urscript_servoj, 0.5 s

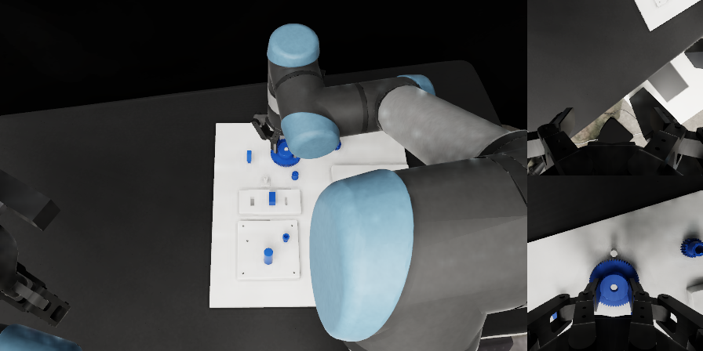R joints -181 -57 98 -130 -90 25, 631 -133 35, 0 0 -100, -45 -89 0, 31. L joints -204 -117 116 -90 -91 18, 330 249 317, 0 -2 -100, -66 -75 1, 85. Camera 116 16 900, 47 -9 -88, -20 -98 0
servoj([-3.1674, -1.0035, 1.7066, -2.2770, -1.5735, 0.4413]) # right
rq_move(162) # right
servoj([-3.5547, -2.0365, 2.0223, -1.5667, -1.5863, 0.3163]) # left
rq_move(0) # left

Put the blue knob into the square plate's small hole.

servoj([-3.1675, -1.0173, 1.7011, -2.2572, -1.5735, 0.4413]) # right
rq_move(120) # right
